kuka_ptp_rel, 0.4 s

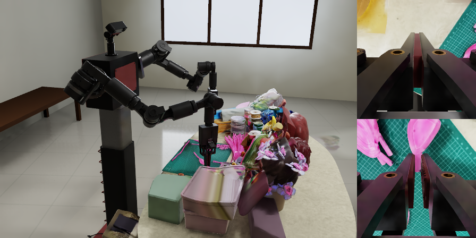R joints -33 82 71 -58 35 102 85, 524 -106 46, 0 0 -100, -71 -70 1, 6. L joints 43 60 -61 -101 -60 110 -96, 428 343 109, 1 0 -100, 50 -87 1, 0. Camera 939 -1677 888, -32 88 -34, 94 34 0

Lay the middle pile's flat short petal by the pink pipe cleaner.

R: PTP_REL {A1 0.52, A2 -0.21, A3 0.17, A4 -0.54, A5 0.24, A6 0.96, A7 0.22}
R: GRIP(0.0)
